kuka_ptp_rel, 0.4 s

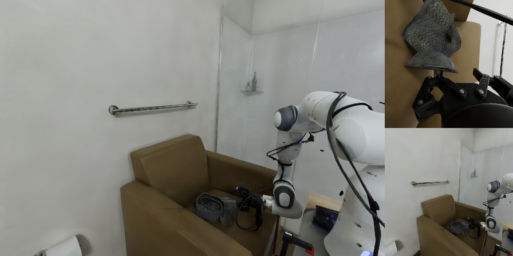R joints -52 78 0 -107 113 92 -92, 480 -242 -162, 96 26 -8, 8 2 100, 88. Camera 123 541 424, 64 -74 -21, -75 -66 2

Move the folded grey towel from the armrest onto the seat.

PTP_REL {A1 -0.01, A2 -7.60, A3 3.34, A4 -4.11, A5 9.79, A6 9.96, A7 1.46}
